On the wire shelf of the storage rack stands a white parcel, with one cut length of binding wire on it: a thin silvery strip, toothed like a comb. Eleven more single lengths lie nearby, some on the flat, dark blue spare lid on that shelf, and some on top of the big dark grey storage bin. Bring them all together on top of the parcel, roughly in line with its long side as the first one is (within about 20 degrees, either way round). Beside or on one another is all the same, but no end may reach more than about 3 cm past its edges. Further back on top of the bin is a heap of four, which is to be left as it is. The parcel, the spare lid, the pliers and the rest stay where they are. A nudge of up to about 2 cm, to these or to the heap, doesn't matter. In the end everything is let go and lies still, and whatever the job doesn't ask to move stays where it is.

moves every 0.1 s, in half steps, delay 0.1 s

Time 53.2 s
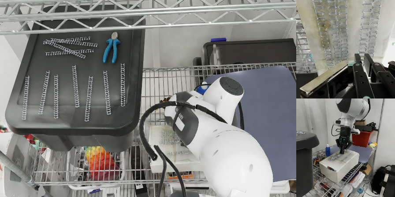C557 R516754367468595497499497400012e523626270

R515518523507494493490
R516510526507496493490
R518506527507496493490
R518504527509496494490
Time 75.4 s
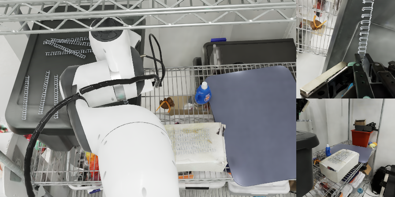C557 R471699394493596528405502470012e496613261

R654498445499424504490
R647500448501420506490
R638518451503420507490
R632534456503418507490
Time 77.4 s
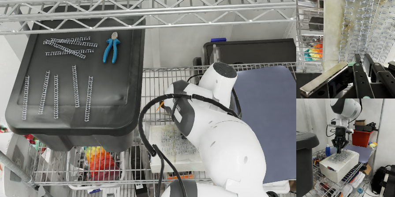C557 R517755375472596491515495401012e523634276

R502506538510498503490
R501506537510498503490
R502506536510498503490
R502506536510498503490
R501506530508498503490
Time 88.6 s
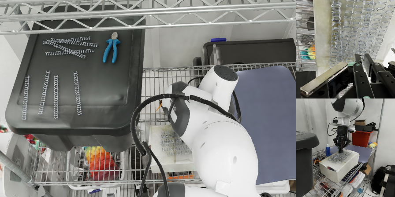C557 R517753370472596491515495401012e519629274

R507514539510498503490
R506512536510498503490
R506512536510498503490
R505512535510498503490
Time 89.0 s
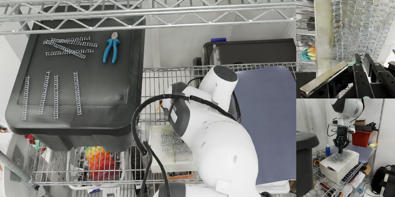C557 R517754371472596491515495401012e519630275

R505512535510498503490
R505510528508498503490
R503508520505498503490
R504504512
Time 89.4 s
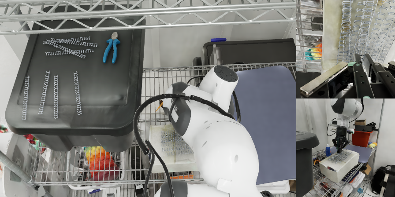C557 R518755374472596494516499401012e520631275

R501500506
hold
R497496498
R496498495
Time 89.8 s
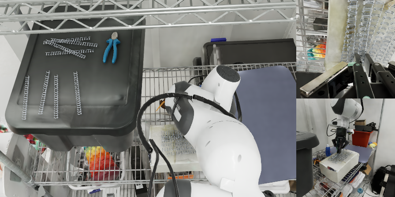C557 R518756376471596495517500401012e521633276

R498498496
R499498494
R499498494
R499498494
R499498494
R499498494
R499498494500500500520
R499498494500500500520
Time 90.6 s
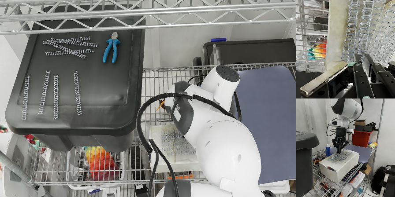C557 R518756376471596495517500401012e521633276

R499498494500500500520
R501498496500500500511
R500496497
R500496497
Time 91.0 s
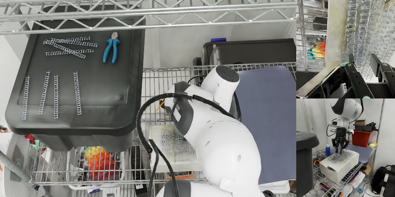C557 R518756375471596495517500401032e521632276

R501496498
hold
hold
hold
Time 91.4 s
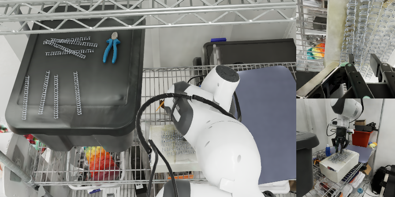C557 R518755375471596495517500401032e521632276

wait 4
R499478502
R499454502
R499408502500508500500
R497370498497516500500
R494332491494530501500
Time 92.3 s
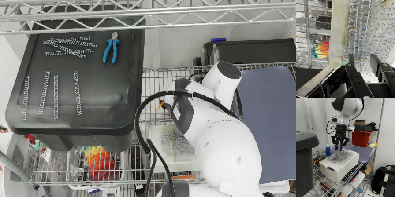C557 R518749377471596497515502401032e520629273

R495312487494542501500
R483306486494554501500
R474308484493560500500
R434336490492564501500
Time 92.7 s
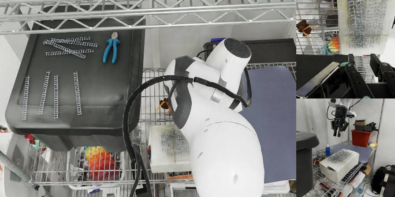C557 R517721379471595505495503400032e515619264

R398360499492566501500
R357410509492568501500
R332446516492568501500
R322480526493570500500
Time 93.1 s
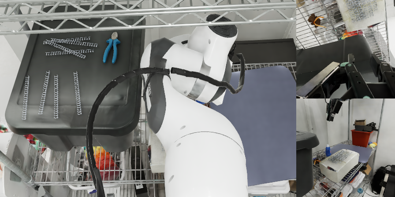C557 R502699380472595513464502407032e507611255

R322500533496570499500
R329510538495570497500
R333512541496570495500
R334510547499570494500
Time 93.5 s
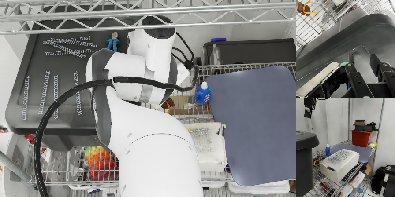C557 R473697384475595519435499424032e498610255

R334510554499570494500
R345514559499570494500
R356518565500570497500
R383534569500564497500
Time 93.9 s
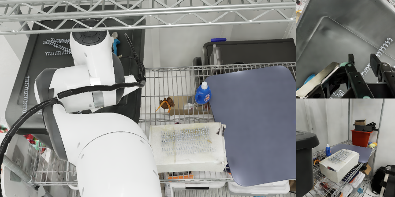C557 R446697387484596524414498449032e490612258

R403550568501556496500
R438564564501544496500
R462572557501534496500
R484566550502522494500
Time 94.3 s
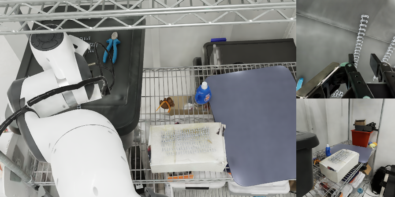C557 R430703391490596527404497472032e483618264

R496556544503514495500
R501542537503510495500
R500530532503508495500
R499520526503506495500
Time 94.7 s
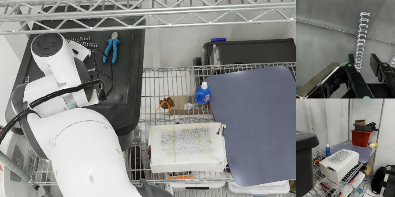C557 R429710394491596527403497477032e481622268

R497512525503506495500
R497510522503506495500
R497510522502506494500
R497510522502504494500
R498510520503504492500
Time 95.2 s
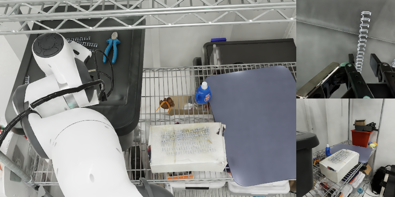C557 R429711395491596527402497478032e481622269

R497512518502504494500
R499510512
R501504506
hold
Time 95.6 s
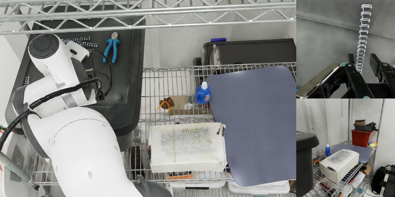C557 R429713397494595529402500480032e480624271

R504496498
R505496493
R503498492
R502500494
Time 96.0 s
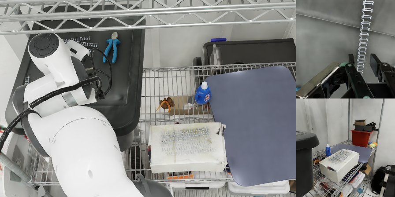C557 R429712398494596529402500480032e479625271

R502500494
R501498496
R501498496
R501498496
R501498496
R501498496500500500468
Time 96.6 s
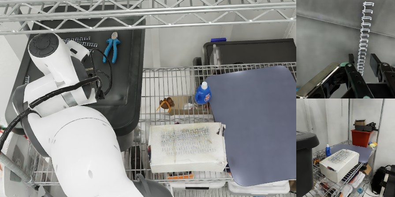C557 R429713398494596529402500480032e479625271

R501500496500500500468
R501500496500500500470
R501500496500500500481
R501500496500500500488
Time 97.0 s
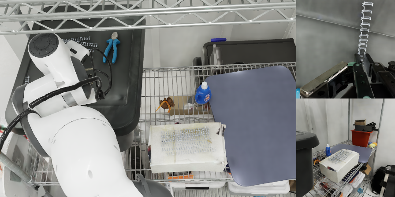C557 R429713398494596529402500480012e479625271

R501500496500500500488
R503480495500500500488
R503458495
R533430489500492500490
R559412483499486502490
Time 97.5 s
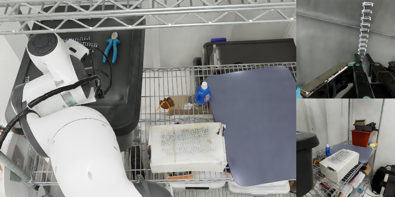C557 R430710397495596529402501480012e480623270

R604426471499472502490
R636450457498462503490
R657478445497450505490
R662496438497444505490
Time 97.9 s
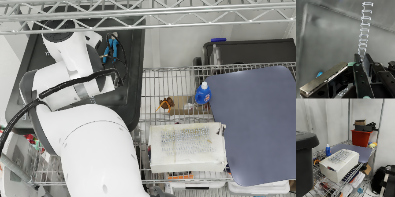C557 R445699395493596528405502468012e486617264

R658500440500440507490
R652500441503438507490
R647498445504438508490
R646496446505438506490
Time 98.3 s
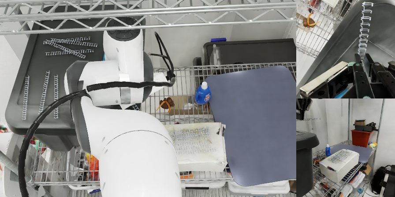C557 R472699386486597522418501443012e496610256

R645496448504436505490
R645498451504436505490
R642516456504438508490
R638534461504438508490
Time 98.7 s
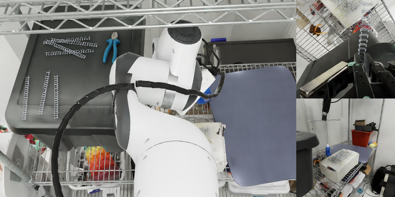C557 R497700377480597515439500421012e502608251

R613576472504438508490
R589612485506438509490
R548646502506438509490
R520668517506438509490
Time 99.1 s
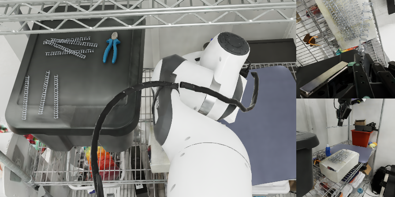C557 R517710369476597507465498406012e508609252

R504666530506440509490
R501658537510440507490
R503636541511446505490
R508616545512452504490
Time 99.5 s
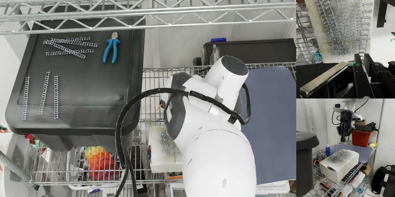C557 R517735365472596496495495400012e513617263

R511592547510464503490
R511578547510472503490
R512562545510484503490
R510552544510490503490
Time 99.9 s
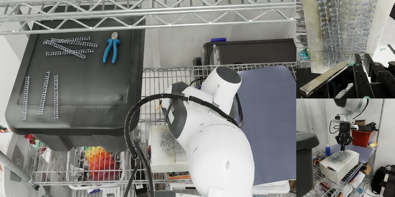C557 R517749366472596491513495401012e516624270

R510540541510494503490
R508530540510496503490
R508520540510496503490
R509514539510498503490
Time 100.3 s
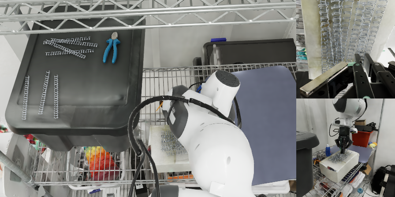C557 R517754366472595491515495401012e517627273

R509510539512498501490
R508510537512498501490
R509510536510498503490
R507510535510498503490
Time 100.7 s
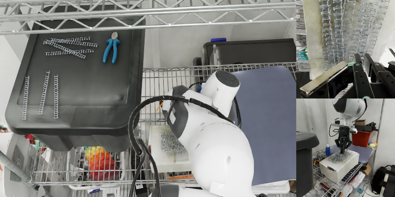C557 R517754367472596492515496401012e517627273

R506510529508498503490
R505508521
R502506511
R498502506
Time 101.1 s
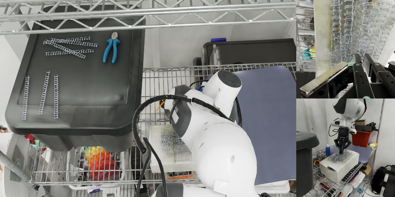C557 R519755370471596495516499401012e518629274

hold
R496496499
R497496498
R500496497
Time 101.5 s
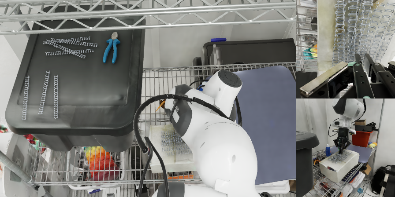C557 R518756371471596495517500401012e519630275

R501498496
R501498496
R501498496
R501498496
R501498496
R501498496500500500520
R501498496500500500520
R501498496500500500520
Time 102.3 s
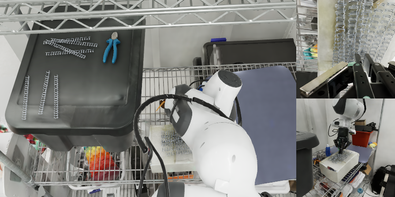C557 R518756372471596495517500401016e519630275

R501498496500500500511
R498496496
R498496496
R498496496
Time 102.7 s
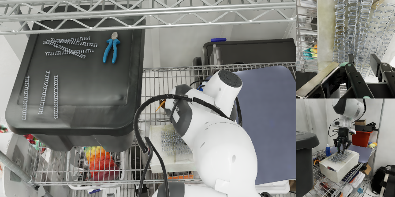C557 R519756371471596495516500401032e519630275

R498498496
R498498496
hold
hold
hold
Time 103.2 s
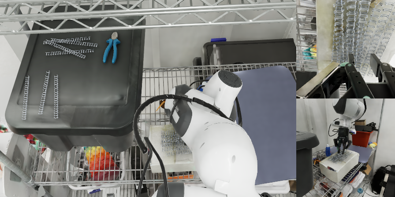C557 R518755371471596495517500401032e519629274

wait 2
R499478502
R499456502
R499414502500506500500
R497378498497514500500
R495346494496526499500
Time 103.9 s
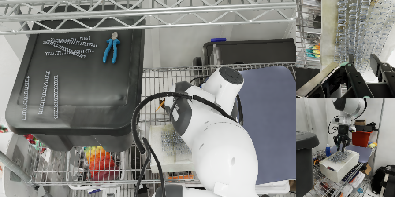C557 R519749372471596497516502401032e518626272

R494326491496536499500
R485318490496546499500
R479320488494552501500
R450340491493556500500
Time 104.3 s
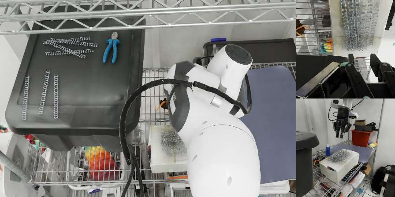C557 R518723374470596503499503400032e513617263

R421358498493558500500
R381398506493558500500
R353430514493558500500
R338466520494558501500
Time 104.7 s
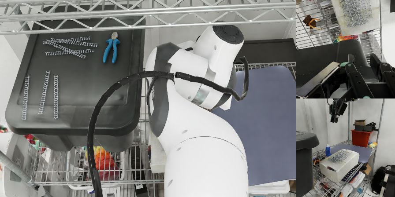C557 R505701375472595510473502404032e506609253

R334490530496560499500
R338504535498560499500
R341510537498560496500
R347508539499560494500
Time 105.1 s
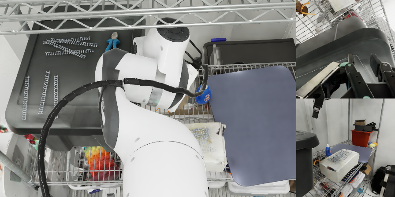C557 R478697378473595516447499415032e499608251

R347508543499560494500
R343510548499560494500
R340510556501560496500
R339510565501560496500
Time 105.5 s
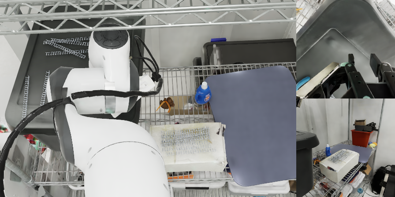C557 R453697380479596521425499433032e492609252

R337510571501560498500
R349516575501560498500
R361524575502560497500
R389542571501556496500
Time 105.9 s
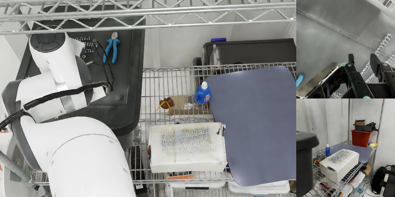C557 R427696384485595526410498456032e484614259

R411556564499550494500
R444566558497540493500
R469570551497530493500
R489562546500520493500
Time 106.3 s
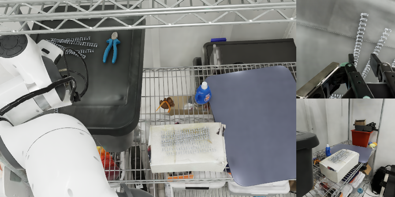C557 R412703389490595528403497476032e476621266

R501554540500514493500
R504540532502510494500
R502530528502508494500
R499520526505508493500
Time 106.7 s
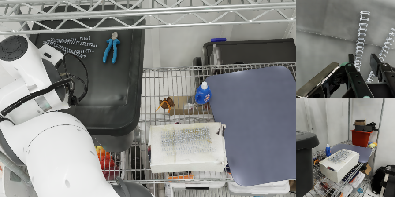C557 R412710391492596527402497481032e473626270

R499516526505506493500
R498514523505506493500
R498512523503506495500
R500514524503506495500
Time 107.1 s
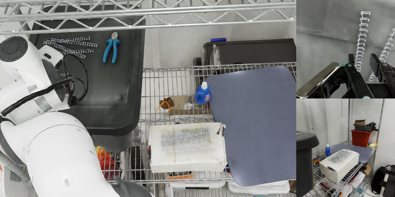C557 R412710392492596527402498481032e473626270

R500514524503506495500
R501514520503506495500
R498510513
R497504508
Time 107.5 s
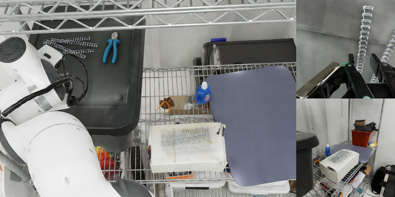C557 R412712394495596529401500483032e472628272

hold
R503494500
R505496496
R505498493
